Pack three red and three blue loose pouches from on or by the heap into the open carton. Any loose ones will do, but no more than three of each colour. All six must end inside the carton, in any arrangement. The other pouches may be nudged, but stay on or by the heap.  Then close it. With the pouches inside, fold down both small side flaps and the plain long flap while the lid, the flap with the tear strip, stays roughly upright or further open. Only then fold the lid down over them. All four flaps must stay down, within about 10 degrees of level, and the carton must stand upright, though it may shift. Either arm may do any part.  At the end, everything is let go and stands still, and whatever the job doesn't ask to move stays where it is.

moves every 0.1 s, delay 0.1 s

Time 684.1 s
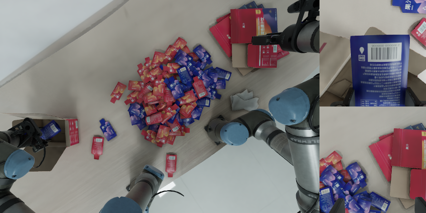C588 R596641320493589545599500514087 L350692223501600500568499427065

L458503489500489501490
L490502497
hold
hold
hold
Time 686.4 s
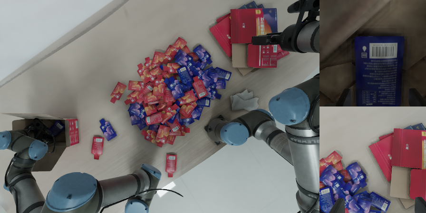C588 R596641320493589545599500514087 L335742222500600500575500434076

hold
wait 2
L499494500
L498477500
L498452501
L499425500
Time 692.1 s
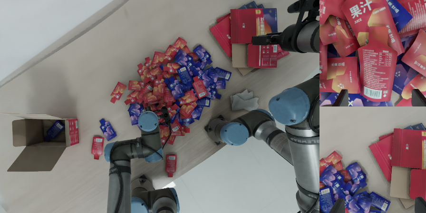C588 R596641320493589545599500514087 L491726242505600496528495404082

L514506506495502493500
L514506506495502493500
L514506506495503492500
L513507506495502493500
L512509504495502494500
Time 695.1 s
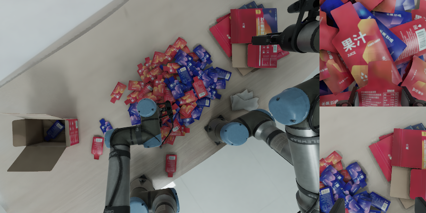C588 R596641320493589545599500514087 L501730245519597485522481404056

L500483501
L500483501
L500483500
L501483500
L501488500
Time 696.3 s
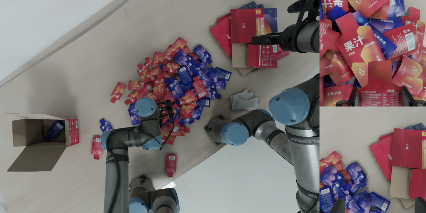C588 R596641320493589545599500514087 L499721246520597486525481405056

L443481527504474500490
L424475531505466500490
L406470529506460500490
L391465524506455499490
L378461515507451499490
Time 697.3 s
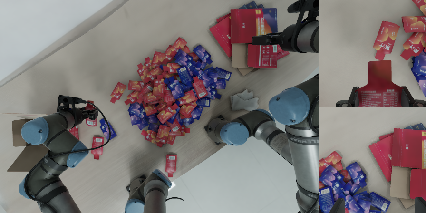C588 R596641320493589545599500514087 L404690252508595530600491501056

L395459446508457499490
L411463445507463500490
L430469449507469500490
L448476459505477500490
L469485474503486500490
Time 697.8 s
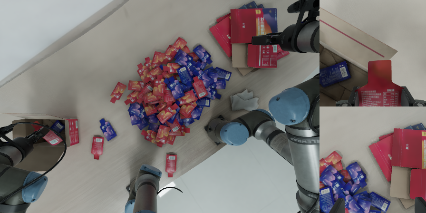C588 R596641320493589545599500514087 L365674229488591540584487553056

L486493489501494500490
L497498497
hold
hold
hold
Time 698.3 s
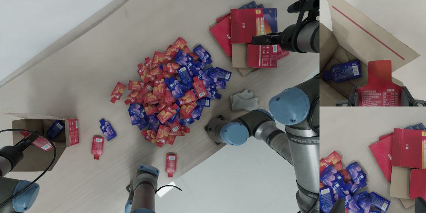C588 R596641320493589545599500514087 L362673226486591540581487557055

hold
L497507501
L489525504
L478550507
L472574509
L472589509
L478596508
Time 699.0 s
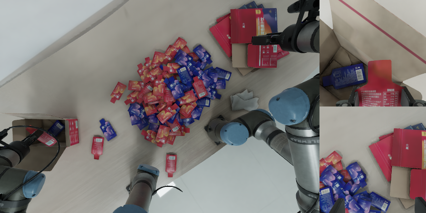C588 R596641320493589545599500514087 L353695229486591540581487557055

L485595505
L493586503
L499569501
L501544500
L501520500
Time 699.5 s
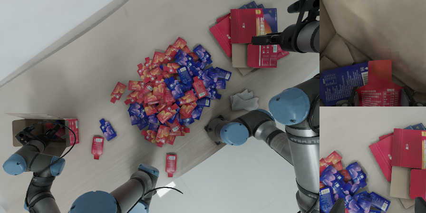C588 R596641320493589545599500514087 L349730230486591540581487557055

L500506500
hold
hold
hold
hold
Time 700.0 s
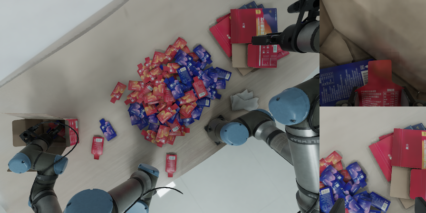C588 R596641320493589545599500514087 L349732230486591540581487557055

L500499500500500500514
L500499500500500500513
L500499500500500500513
L500499500500500501507
hold
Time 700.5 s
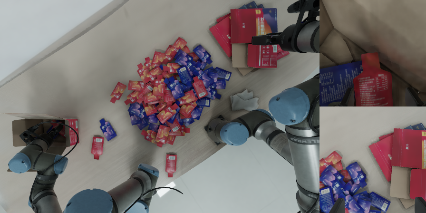C588 R596641320493589545599500514087 L349732230486591540581487557068

hold
hold
hold
L499490500
L499465501
L501435500
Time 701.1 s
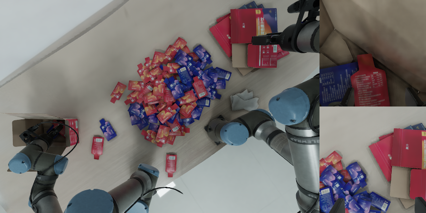C588 R596641320493589545599500514087 L349728230486591540581487557068

L506415498
L510416496
L510439497
L505471498
L502493499
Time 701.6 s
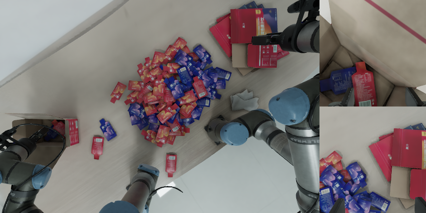C588 R596641320493589545599500514087 L353698229486591540581487557068

hold
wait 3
L508500504500501500500
L531497513499505499500
L567493526498510499500
L603491533496515500500
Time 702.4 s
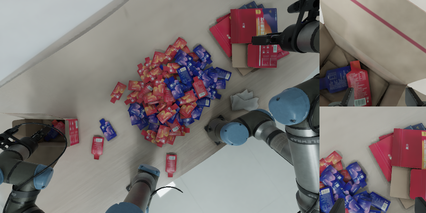C588 R596641320493589545599500514087 L363697233489591540584487553068

L633492532496518501500
L655495521495522501500
L605498509497515500500
L610502496496516501500
L623509482495519502500
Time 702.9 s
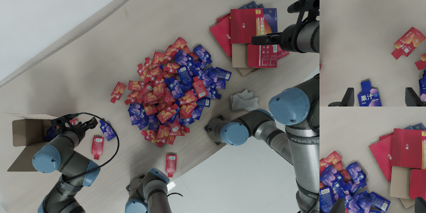C588 R596641320493589545599500514087 L415695242498593536595490531068

L610507483496517502500
L601512470496517502500
L604519455496519502500
L593517459497517502500
L577519454497516502500
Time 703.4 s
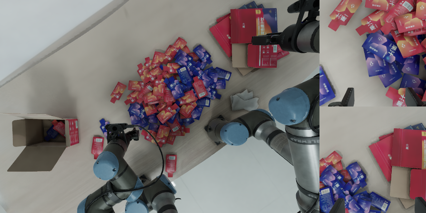C588 R596641320493589545599500514087 L469701226505596529600495500068

L571524447497517503500
L586533428497522504500
L562531437498518503500
L542525450498513502500
L523516469498508502500
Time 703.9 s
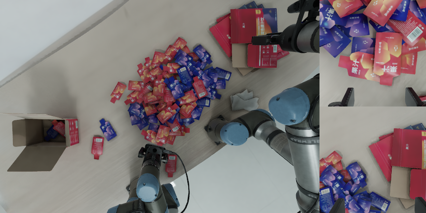C588 R596641320493589545599500514087 L497713201507597524597499474068

L509507486499504501500
L502502497
hold
hold
hold
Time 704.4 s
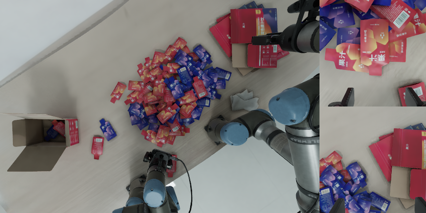C588 R596641320493589545599500514087 L500715198507597523596500471068

L501502502499500500500
L501508508495500501500
L501516515490499502500
L501525522486499504500
L503532524485500505500
L504533521487501505500
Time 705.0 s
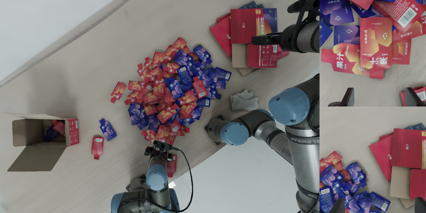C588 R596641320493589545599500514087 L500723204503600508596499472068

L504525514491501504500
L502512507496500502500
L500503503
hold
hold
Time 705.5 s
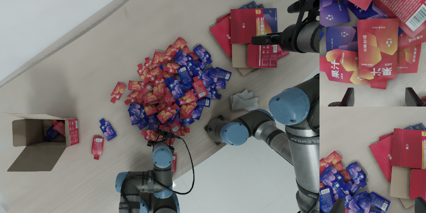C588 R596641320493589545599500514087 L501729208500600500596500471068

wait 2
L502503505501500500515
L503507509501500500515
L504511511501500499514
L504511511
L504511511
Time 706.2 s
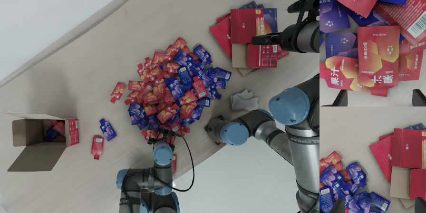C588 R596641320493589545599500514087 L502732211501600501596500471083

L504511511501500500500
L504511511
L504512511
L503514508
L502515507501500500500
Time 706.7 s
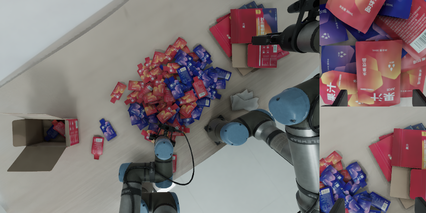C588 R596641320493589545599500514087 L504737216501600502596500471083

L501516503
L501517501
L501511499
L501508499
L501507499
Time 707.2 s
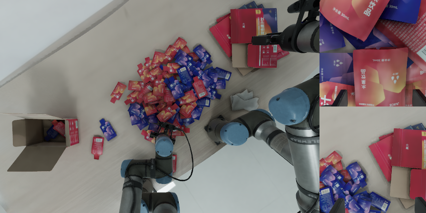C588 R596641320493589545599500514087 L504742217501600503596500471083

L500507500
L500506499
L500504499500500500494
L500504499500500500494
L500502499499500500490
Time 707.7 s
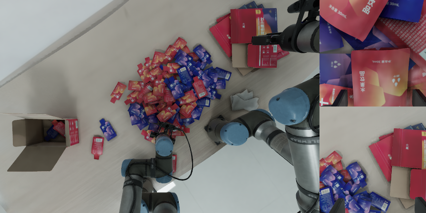C588 R596641320493589545599500514087 L504745217501600504596500471078

L500502499499500500495
L500500499499500500490
L500500500500500500494
L500499499500500500489
L500498500500500500495
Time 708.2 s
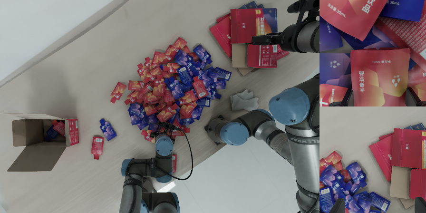C588 R596641320493589545599500514087 L504745217501600503596500471067

L500498500500500500490
L500498500500500500494
L500497500500500500489
L500496500500500500490
L500491500500500500480
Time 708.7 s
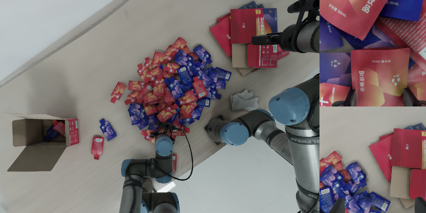C588 R596641320493589545599500514087 L504744217501600503596500471062

L500487501500500500480
L500483501500500500465
L500483501500500500465
L500483500500500500465
L500483500
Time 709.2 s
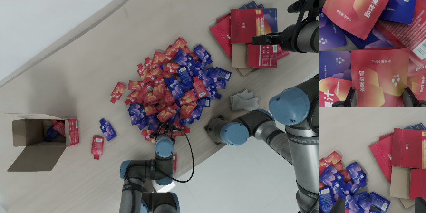C588 R596641320493589545599500514087 L504737217501600503596500471062

L500489500
L500495501
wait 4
L499499502
L494496508500501500490
L486491516500503500490
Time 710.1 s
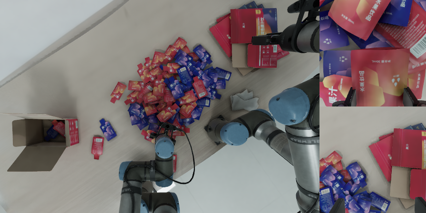C588 R596641320493589545599500514087 L504734218501600503596500471062

L477486524500504500490
L469481531500505500490
L460477537500505500490
L451473540500507500490
L441470541500508500490
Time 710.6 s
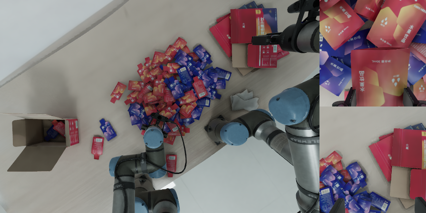C588 R596641320493589545599500514087 L489725232501600503593500464062

L432466540499509500490
L422463538499509500490
L414460533499509501490
L407459526500510501490
L402457518500510501490
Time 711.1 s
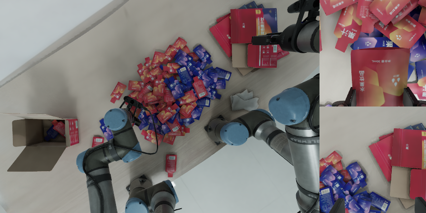C588 R596641320493589545599500514087 L453708249501600502587501450062

L398456509499510500490
L397456500499510500490
L397456490499511500490
L399457481499511500490
L404458473499510500490
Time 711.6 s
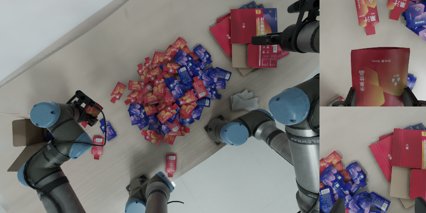C588 R596641320493589545599500514087 L407688248500600501577500436062

L410460467499509500490
L417462462500509500490
L424465459500508500490
L434469458499507500490
L444473459499506500490
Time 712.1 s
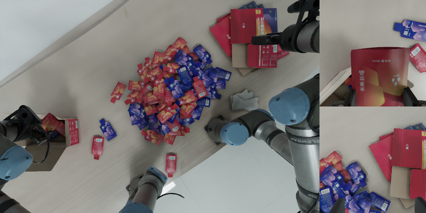C588 R596641320493589545599500514087 L369671231501600501568500427062

L454477463499506500490
L464481468500505500490
L475486476500504500490
L485492485
L494497494
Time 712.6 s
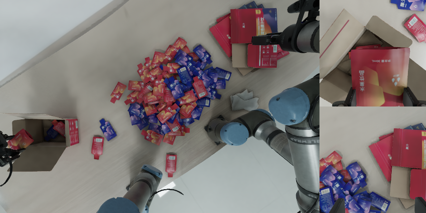C588 R596641320493589545599500514087 L354663218500600500563500422062

hold
hold
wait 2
L496508502
L486530506
L474560511
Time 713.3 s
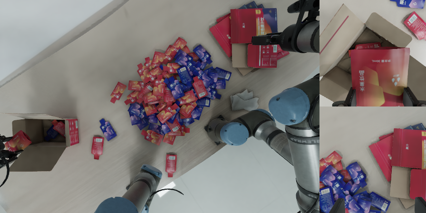C588 R596641320493589545599500514087 L352666218500600500563500422062

L467589514
L467607514
L472616511
L481615508
L491604504
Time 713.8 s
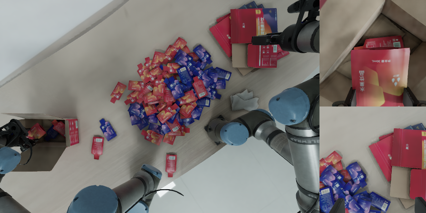C588 R596641320493589545599500514087 L338712224500600500563500422062

L498584501
L501554499
L501524499
L501506500
hold
